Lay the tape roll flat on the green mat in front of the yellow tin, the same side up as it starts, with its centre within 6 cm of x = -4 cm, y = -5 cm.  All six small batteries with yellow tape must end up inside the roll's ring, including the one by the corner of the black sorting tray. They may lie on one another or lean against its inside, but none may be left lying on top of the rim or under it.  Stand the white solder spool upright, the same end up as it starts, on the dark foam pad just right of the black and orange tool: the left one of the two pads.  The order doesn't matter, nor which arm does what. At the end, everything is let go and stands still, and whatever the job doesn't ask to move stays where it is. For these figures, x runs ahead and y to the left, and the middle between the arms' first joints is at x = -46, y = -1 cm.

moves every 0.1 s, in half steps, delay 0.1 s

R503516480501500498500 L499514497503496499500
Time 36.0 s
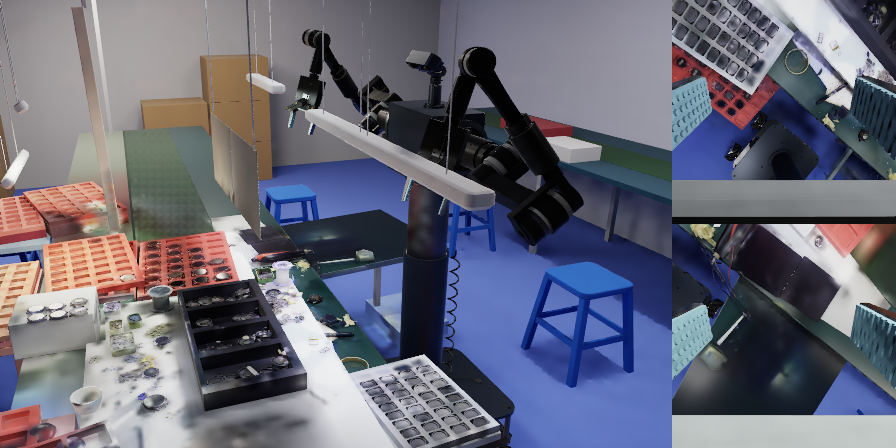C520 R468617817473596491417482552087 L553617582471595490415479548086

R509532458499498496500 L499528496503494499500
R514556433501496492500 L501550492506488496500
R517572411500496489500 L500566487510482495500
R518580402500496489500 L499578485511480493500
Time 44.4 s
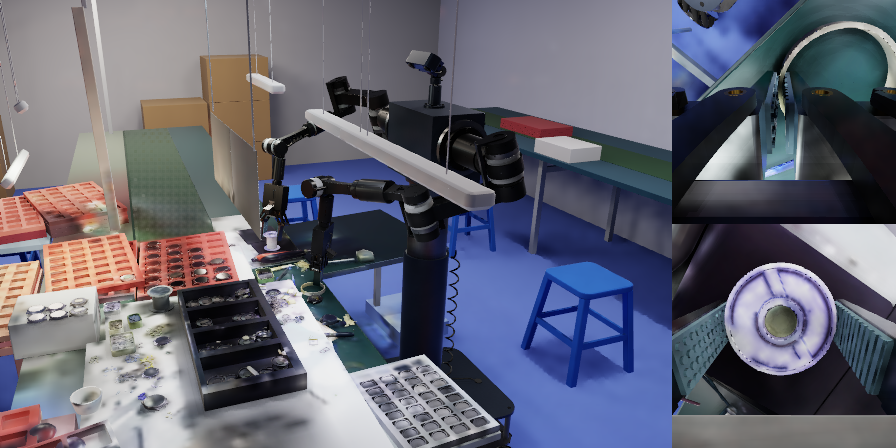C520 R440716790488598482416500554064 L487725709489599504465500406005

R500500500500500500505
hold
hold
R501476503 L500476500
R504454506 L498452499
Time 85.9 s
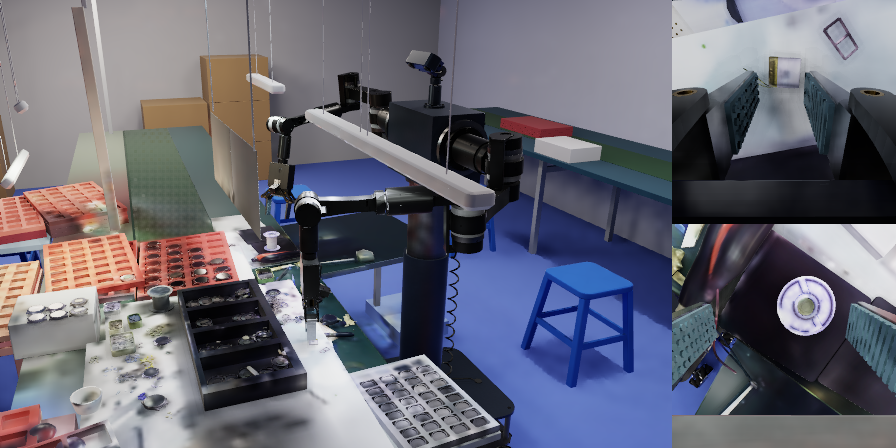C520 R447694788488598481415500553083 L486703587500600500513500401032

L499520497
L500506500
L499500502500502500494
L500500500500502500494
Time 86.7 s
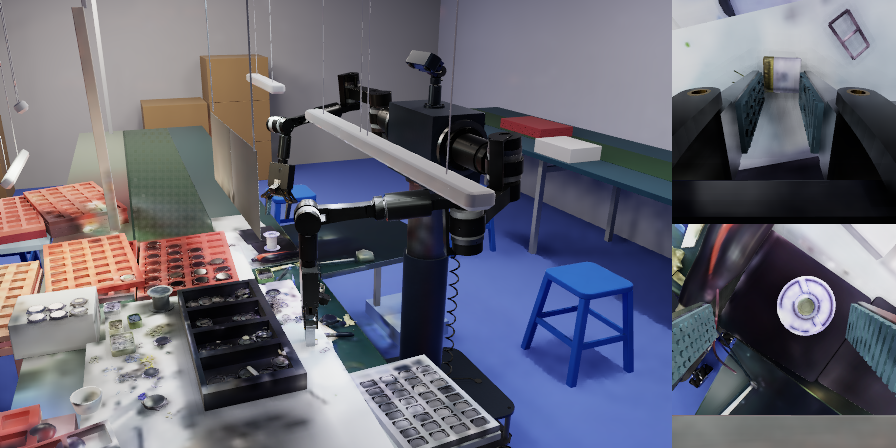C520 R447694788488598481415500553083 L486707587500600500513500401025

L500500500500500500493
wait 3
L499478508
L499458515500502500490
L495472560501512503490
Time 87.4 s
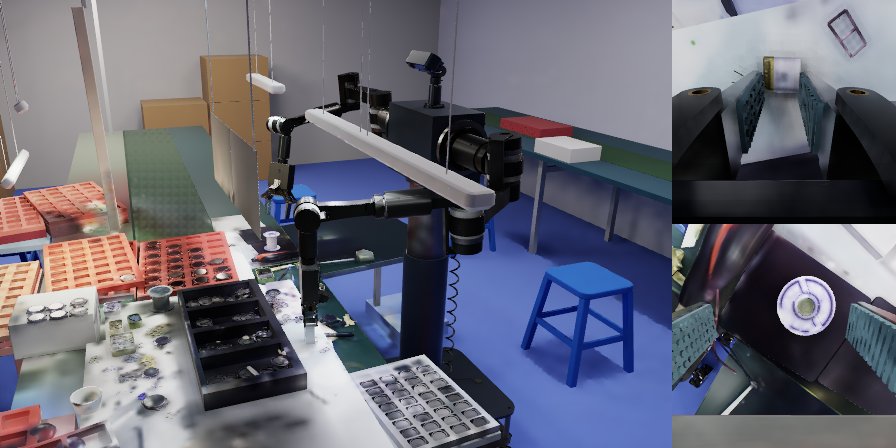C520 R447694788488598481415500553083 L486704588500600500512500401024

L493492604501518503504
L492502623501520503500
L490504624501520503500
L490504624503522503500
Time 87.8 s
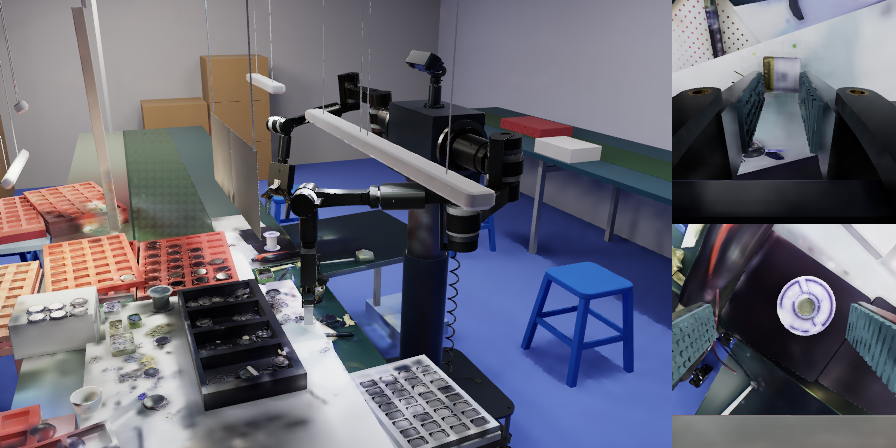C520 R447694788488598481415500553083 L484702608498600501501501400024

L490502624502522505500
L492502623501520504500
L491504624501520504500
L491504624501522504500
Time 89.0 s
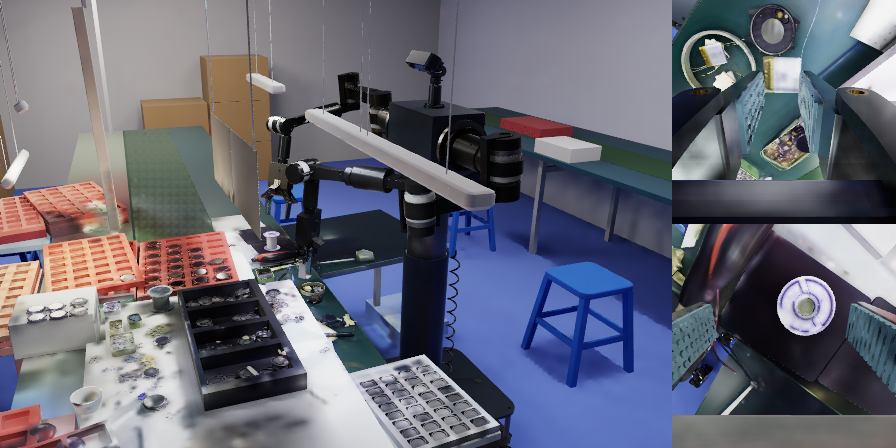C520 R447694788488598481415500553083 L478704686490599505457500410024

L495558590499512502500
L499572557500508500500
L502576535
L502554513
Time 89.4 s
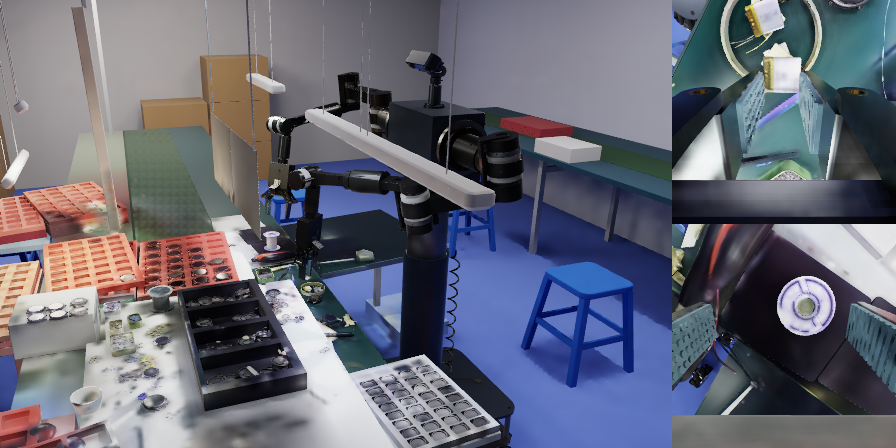C520 R447694788488598481415500553083 L477716702489599506450500414024

L502530507
L501512503500500500514
L500504500500500500506
hold
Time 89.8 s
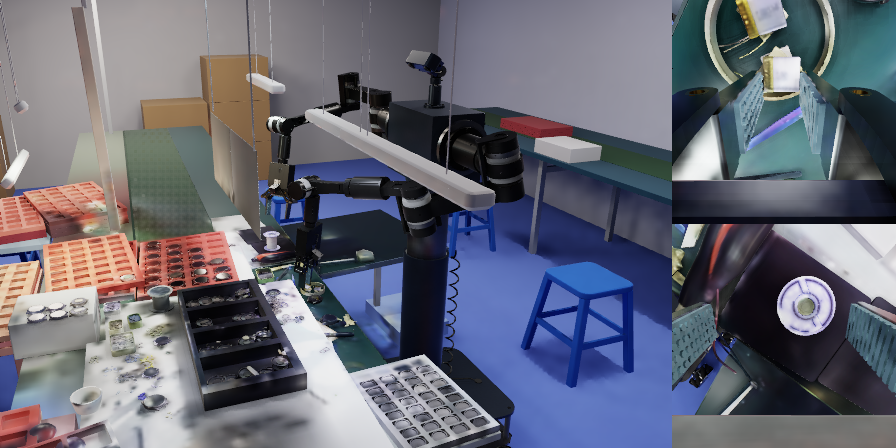C520 R447694788488598481415500553083 L476722702489599506450500414029

hold
hold
hold
hold
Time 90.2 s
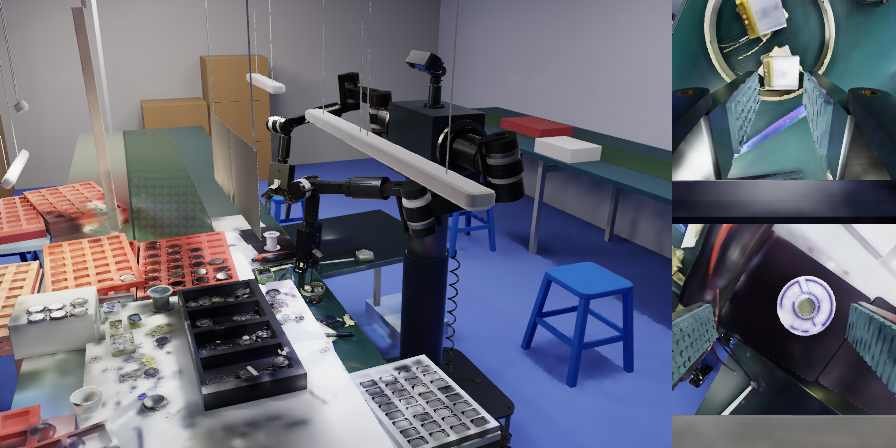C520 R447694788488598481415500553083 L476722702489599506450500414030

L502478501
L503456499
L516432485500490500515
L530416468500482500515
L550424450498476499538
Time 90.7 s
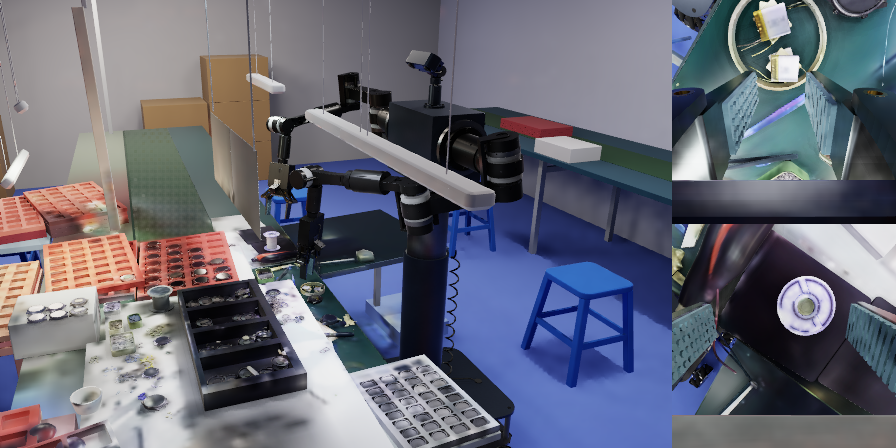C520 R447694788488598481415500553083 L479711701489599505454500411038

L564434440499470497529
L552452449501476498532
L535468462500482500517
L518484481500492500510
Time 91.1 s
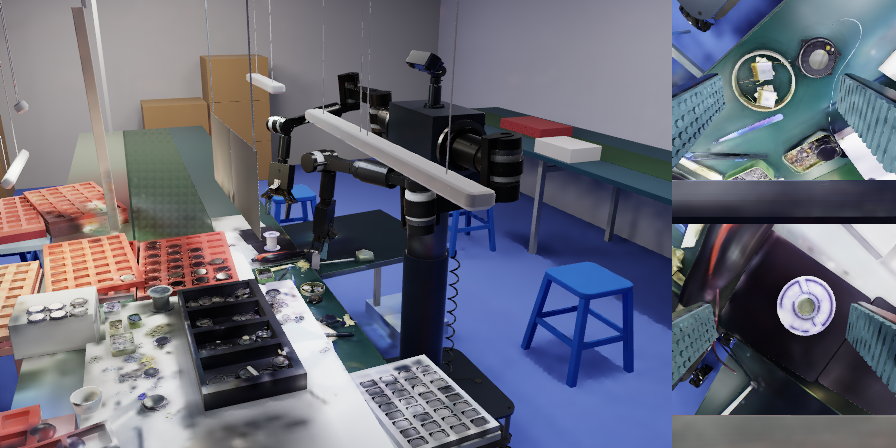C520 R447694788488598481415500553083 L490699691489599503472500404077

L502496494
hold
hold
hold
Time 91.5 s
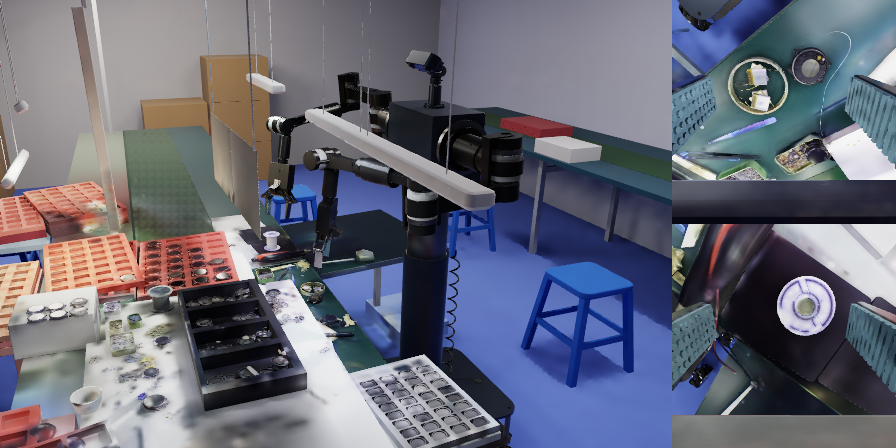C520 R447694788488598481415500553083 L492698689489599503474500404082

hold
hold
hold
hold
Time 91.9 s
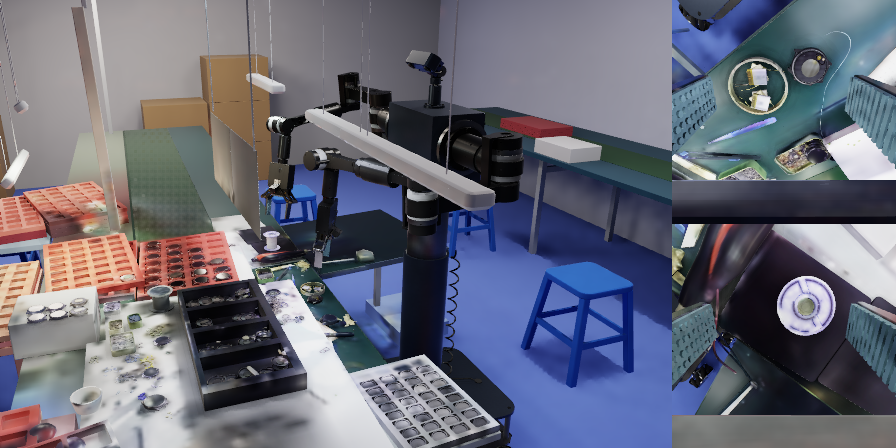C520 R447694788488598481415500553083 L492698689489599503474500404082

hold
hold
hold
hold
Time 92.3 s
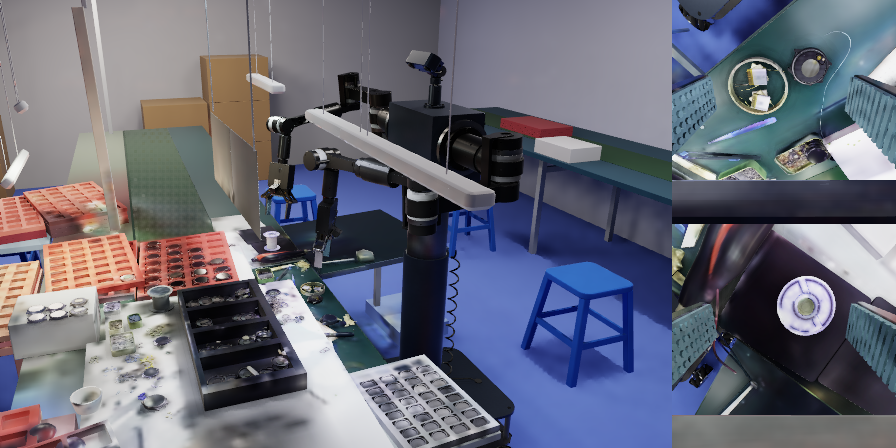C520 R447694788488598481415500553083 L491698689489599503474500404082

hold
hold
hold
hold
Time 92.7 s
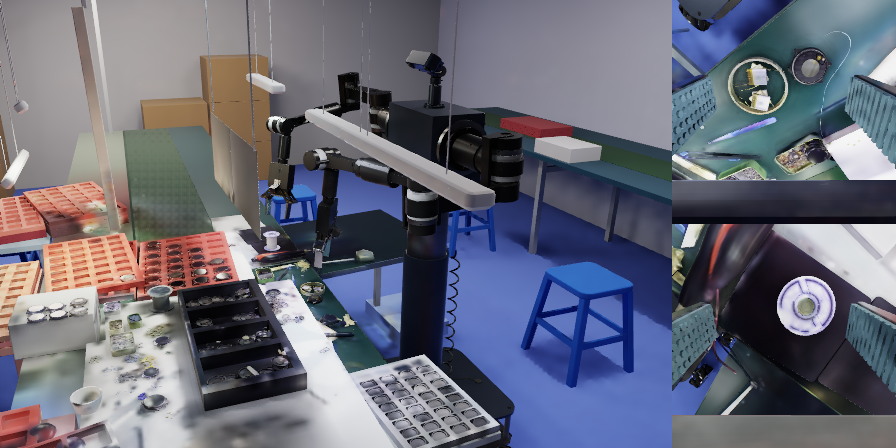C520 R447694788488598481415500553083 L491698689489599503474500404082

done
